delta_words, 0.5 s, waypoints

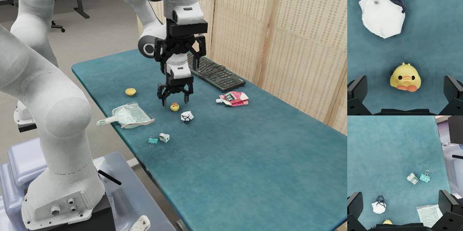R 18 369 758, 0 100 1, -96 0 -28, 85. L 7 643 1006, 0 100 0, -95 0 -30, 85. Camera 677, 0 57 82, 100 0 0

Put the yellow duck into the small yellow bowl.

R down 1 tipaway 0 open 1 L right 2 down 3 near 1 tipaway 0
